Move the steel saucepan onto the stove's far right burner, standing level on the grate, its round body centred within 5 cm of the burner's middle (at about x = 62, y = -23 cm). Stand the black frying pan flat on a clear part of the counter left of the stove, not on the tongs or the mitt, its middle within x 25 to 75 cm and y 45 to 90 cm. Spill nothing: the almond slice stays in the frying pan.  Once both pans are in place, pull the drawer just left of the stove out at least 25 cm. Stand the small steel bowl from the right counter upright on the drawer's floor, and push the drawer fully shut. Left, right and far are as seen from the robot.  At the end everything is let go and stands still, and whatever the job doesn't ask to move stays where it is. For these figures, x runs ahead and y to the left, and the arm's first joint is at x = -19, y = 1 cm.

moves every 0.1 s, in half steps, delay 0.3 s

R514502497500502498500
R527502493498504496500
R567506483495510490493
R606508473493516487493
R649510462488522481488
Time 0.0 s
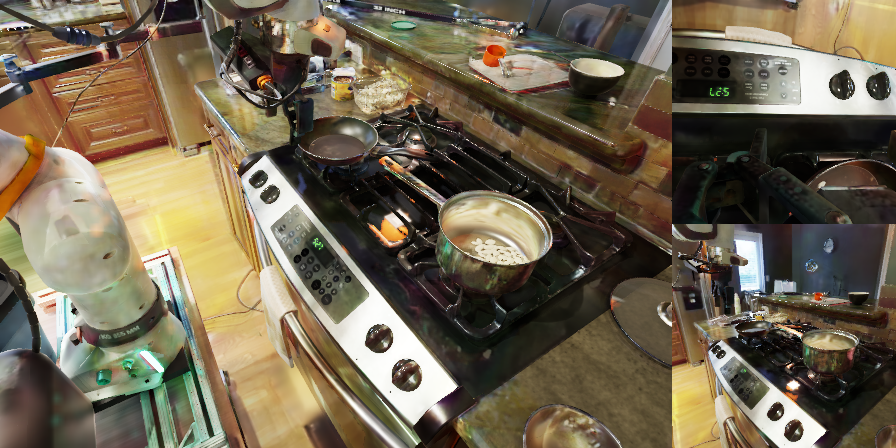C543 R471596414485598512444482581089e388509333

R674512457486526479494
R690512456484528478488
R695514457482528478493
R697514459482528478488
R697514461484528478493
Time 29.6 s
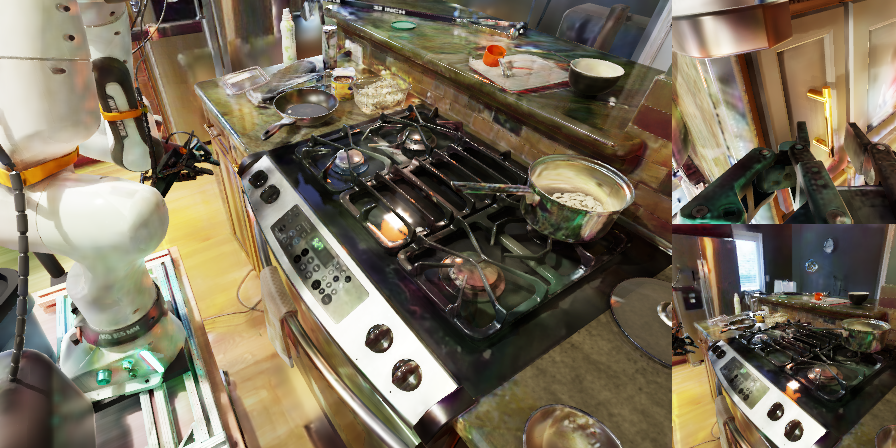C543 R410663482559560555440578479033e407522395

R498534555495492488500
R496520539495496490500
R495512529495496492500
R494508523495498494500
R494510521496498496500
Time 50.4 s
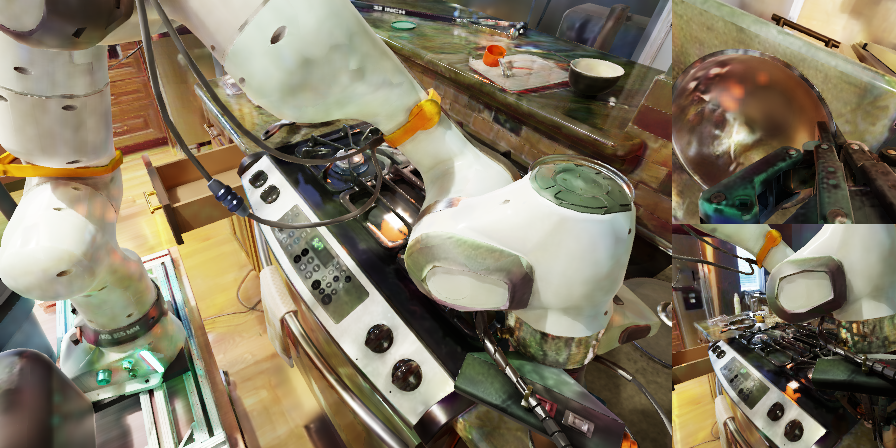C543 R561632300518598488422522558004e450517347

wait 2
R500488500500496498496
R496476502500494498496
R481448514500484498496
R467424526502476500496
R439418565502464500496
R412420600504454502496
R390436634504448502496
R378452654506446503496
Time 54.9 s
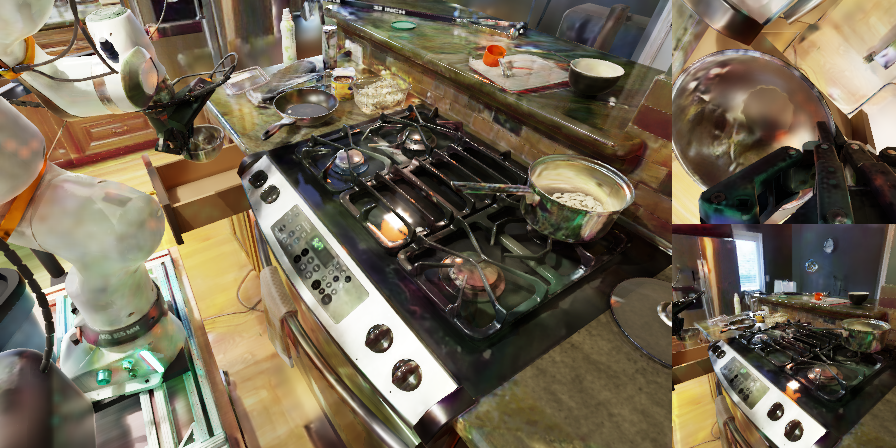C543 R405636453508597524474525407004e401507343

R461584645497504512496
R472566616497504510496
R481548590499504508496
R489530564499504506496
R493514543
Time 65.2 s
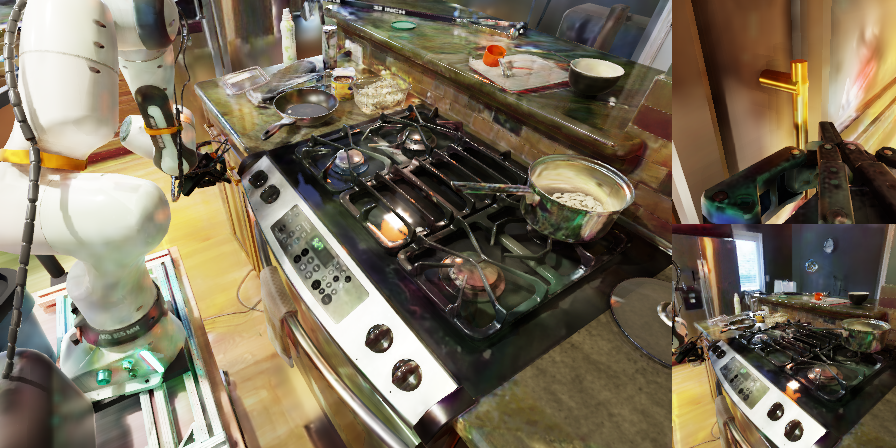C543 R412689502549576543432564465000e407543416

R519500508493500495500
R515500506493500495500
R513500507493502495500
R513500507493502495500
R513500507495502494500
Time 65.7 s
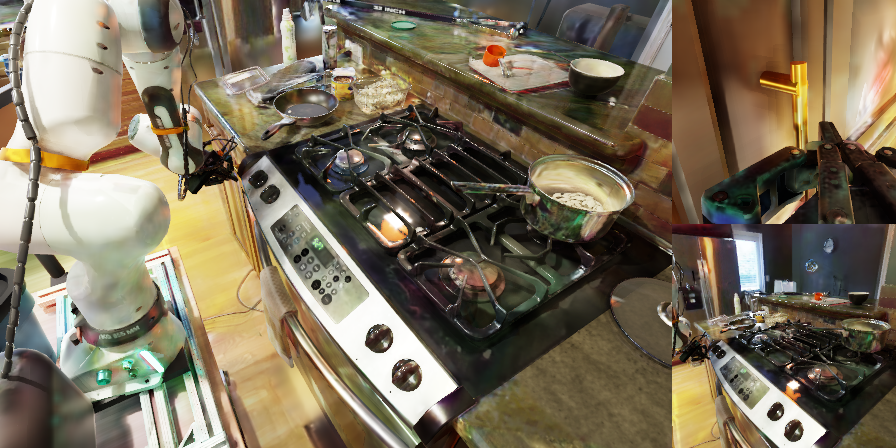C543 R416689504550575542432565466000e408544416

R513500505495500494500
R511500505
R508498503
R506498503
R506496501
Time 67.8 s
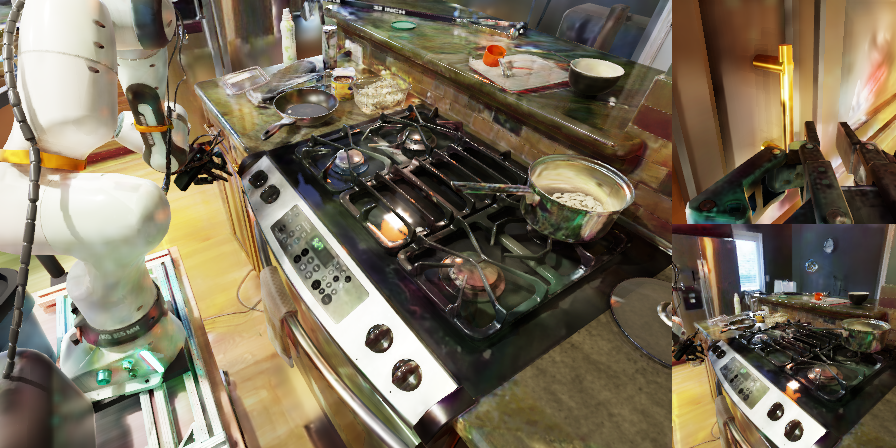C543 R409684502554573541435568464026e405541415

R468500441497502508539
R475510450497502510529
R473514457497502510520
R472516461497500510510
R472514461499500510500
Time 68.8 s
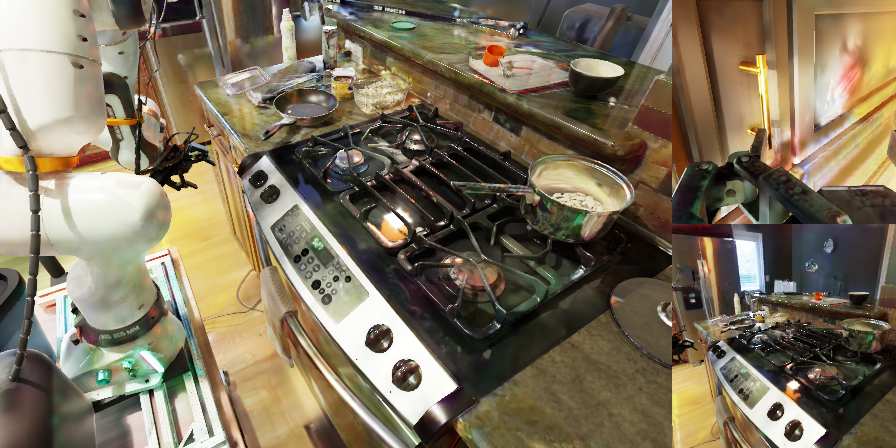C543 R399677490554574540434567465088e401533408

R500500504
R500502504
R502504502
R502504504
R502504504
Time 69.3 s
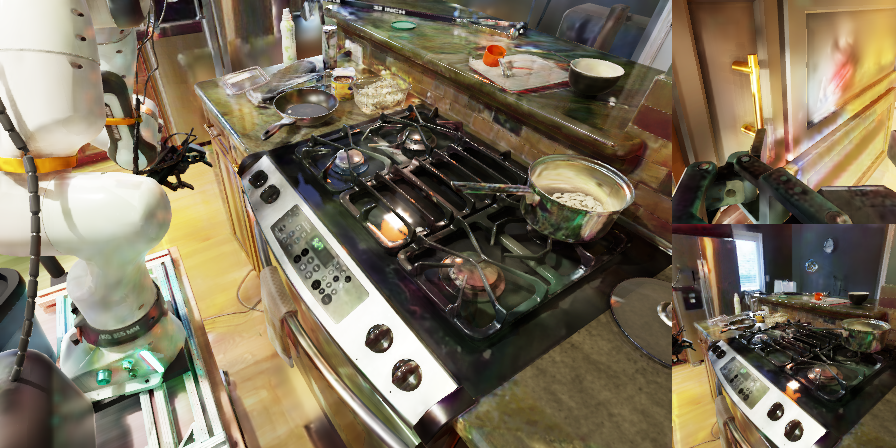C543 R397677489552575540433565465088e401532407

R502504504
R500504504
R500504502
R498504502
R498504502
R498504502
R498504502
R498504502
R498502504
R498502504
R498500504
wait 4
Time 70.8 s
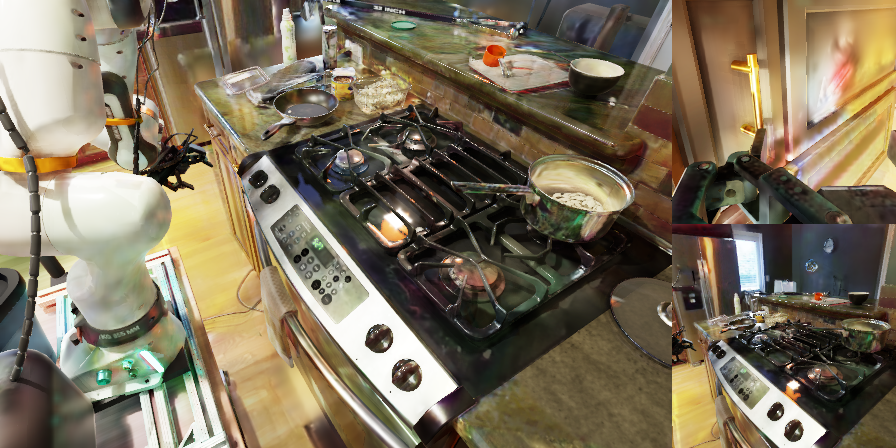C543 R397677490552575540433565465088e401532407

done
